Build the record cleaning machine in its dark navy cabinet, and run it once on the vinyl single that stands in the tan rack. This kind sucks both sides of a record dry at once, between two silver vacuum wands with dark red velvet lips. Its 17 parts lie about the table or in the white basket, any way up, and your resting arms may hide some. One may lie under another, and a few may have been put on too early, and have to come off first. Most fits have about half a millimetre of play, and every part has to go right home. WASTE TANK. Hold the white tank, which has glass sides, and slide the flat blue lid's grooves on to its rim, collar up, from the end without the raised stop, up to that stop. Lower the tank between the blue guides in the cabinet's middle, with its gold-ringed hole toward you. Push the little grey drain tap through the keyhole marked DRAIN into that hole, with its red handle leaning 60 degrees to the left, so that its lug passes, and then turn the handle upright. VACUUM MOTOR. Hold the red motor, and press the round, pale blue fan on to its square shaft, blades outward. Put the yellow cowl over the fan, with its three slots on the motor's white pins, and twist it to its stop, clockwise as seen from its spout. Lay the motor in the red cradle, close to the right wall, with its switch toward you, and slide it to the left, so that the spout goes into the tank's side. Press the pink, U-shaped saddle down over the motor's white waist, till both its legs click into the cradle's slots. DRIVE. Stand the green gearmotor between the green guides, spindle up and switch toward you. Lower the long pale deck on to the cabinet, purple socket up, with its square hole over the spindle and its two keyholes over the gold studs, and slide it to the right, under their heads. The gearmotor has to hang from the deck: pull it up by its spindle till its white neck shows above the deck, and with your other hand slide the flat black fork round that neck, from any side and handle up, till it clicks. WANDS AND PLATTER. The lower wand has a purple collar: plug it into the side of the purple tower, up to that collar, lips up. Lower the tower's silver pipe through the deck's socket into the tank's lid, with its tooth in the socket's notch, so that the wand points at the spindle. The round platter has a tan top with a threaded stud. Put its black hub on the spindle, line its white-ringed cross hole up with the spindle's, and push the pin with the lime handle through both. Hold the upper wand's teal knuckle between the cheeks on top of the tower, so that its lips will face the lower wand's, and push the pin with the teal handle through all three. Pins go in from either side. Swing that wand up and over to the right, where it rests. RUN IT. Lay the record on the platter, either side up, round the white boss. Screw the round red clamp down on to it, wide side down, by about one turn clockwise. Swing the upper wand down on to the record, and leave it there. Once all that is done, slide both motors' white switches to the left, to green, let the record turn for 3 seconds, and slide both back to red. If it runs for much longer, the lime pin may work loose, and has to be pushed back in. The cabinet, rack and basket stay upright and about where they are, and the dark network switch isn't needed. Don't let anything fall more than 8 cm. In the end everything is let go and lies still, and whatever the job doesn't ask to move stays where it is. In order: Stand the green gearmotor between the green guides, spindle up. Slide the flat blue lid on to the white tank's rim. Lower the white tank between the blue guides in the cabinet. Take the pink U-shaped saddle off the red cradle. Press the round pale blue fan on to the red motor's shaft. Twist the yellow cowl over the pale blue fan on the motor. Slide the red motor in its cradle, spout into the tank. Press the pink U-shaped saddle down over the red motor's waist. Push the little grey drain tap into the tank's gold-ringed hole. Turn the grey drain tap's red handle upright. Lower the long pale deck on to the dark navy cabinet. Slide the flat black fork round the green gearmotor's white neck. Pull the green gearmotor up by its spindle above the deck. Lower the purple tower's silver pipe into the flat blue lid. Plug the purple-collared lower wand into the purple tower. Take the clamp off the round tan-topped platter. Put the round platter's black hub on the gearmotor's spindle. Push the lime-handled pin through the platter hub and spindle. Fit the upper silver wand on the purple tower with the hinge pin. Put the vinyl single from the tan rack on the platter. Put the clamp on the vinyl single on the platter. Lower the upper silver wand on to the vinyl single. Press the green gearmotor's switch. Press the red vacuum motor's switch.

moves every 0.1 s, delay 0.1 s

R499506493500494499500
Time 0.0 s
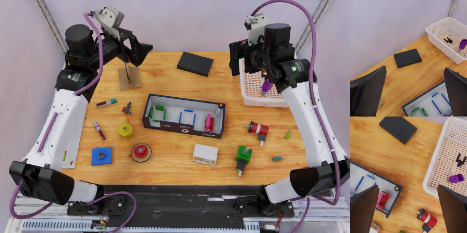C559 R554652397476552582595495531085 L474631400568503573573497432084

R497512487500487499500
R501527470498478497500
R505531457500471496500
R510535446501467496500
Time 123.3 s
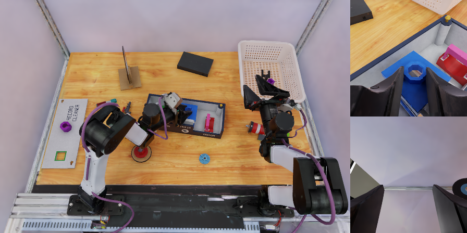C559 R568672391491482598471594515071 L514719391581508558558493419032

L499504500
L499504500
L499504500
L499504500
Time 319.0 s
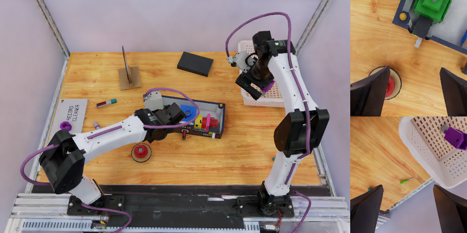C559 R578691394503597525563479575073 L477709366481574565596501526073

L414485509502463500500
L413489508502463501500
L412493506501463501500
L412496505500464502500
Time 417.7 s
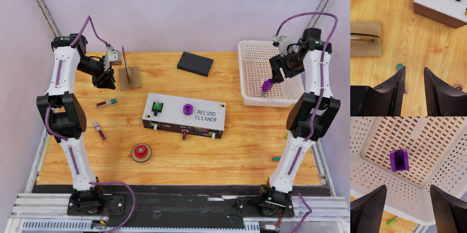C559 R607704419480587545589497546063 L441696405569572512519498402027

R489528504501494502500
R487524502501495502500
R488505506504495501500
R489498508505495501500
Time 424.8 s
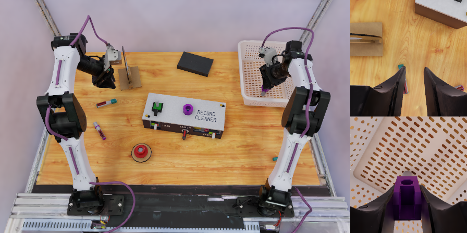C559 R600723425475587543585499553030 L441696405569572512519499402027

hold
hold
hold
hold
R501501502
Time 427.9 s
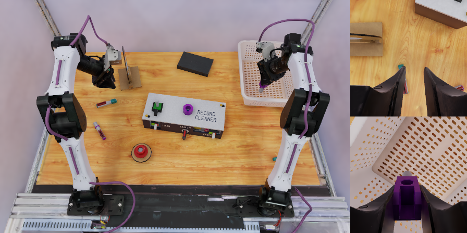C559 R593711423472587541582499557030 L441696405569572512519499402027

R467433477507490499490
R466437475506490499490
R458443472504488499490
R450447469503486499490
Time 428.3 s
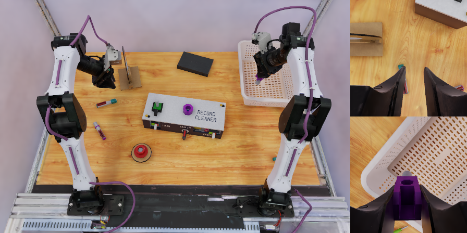C559 R584696420469584545577494564030 L441696405569572512519499402027

R438459464500482499490
R430469459498480498490
R425479455495479498490
R425484453494478498490
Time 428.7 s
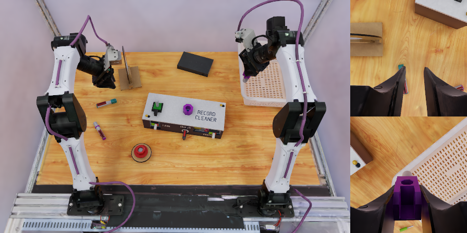C559 R566687414462584540565494576030 L441696405569572512519499402027

R428486454494479498490
R431485456494479498490
R432487460497480498490
R431494464497480498490
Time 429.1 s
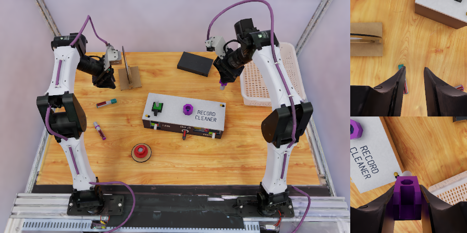C559 R541684403455585527546497589030 L441696405569572512519499402027

R432511464496480498490
R434519466496481497490
R447519470497484497490
R457518475497487498490
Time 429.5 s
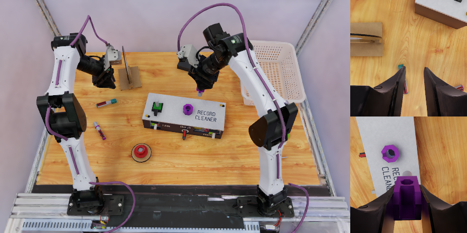C559 R518684394450585516526497597030 L441696405569572512519499402027

R475516484498492498490
R489514491498495497490
R497510495498498498490
R500507497
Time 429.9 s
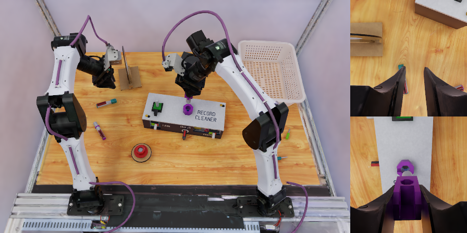C559 R509687389450586511518498598030 L441696405569572512519499402027

R499506498500499499490
R498507499
R498513499
R499519498
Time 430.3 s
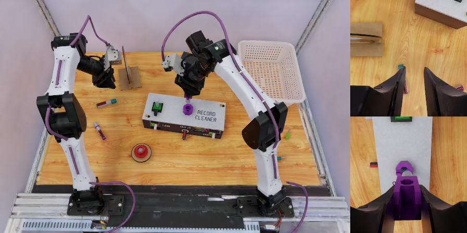C559 R509688390450586511518498598030 L441696405569572512519499402027

R501521495
R503517492499498498490
R502505493
R501494494503499501490
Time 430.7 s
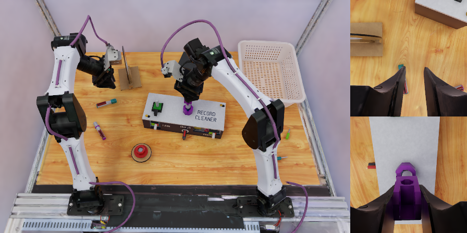C559 R509697389452587507518502598030 L441696405569572512519499402027

R501490495504499501490
R501489496504499501490
R501488496504499501490
R501488496504499501490
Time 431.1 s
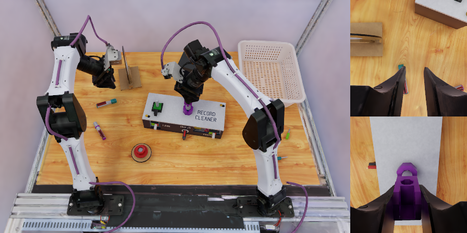C559 R509698389452587506517502598030 L441696405569572512519499402027

R501489496503499501490
R501491497
R502496497
R502502498
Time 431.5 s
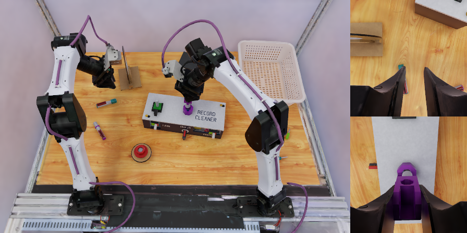C559 R509695389450586509517499599030 L441696405569572512519499402027

R502504498
R502504498
R502504498
R502503498
R502503498
R502503498
R501503499
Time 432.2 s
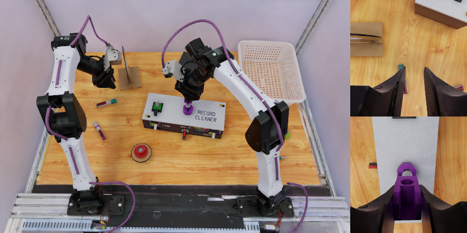C559 R509694388450586509516499599030 L441696405569572512519499402027

R500503499
R500502500
R500502501
hold
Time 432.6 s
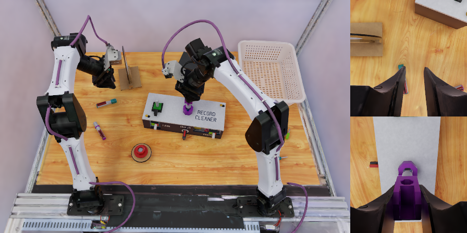C559 R510695388451587509516499599030 L441696405569572512519499402027

hold
R499502501
R499502501
R499501501
R499502502
R500504502501499501490
R499504503
R499505503
R499505503
R499508503
R499508503
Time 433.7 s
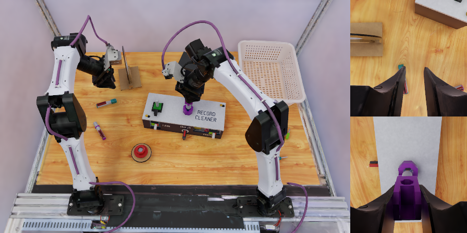C559 R510696388451587508516500599030 L441696405569572512519499402027

R499506503
R499503503501501501490
R499505503
R499504503
R499504503
R499504503
R499504503
R499504503
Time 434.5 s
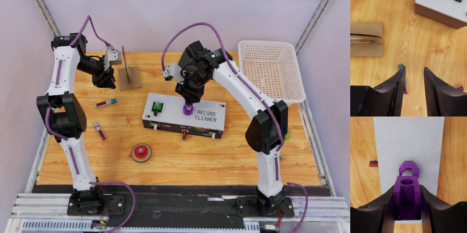C559 R510697388452587507516500599030 L441696405569572512519499402027

R499504503
R499504503
R499504503
R499502502
R499500502
R499499502
R498498503
R498498503
R498498503
R498498503
R498498503
R498498503
R498499503
R498499503
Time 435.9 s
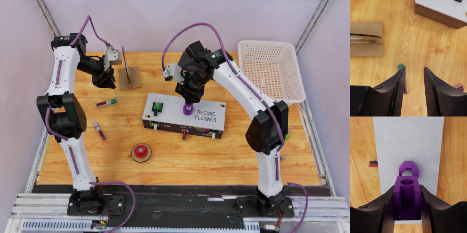C559 R510697388451587508516500599030 L441696405569572512519499402027

R498500503
R499501503
hold
R500500501
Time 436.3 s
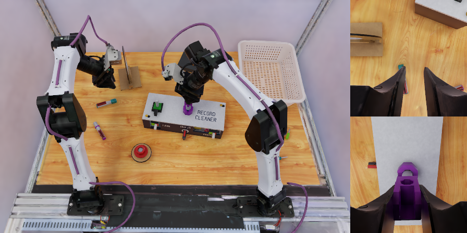C559 R509698388451587508516500599030 L441696405569572512519499402027

hold
R501501499
R501502499
R501502499
R501502499
R501502499
R501502499
R501502499
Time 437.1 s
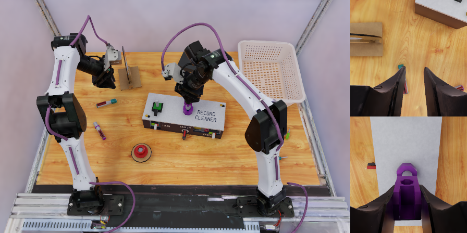C559 R509698389451587508516500599030 L441696405569572512519499402027

hold
R501498499
R501496499
R501495499
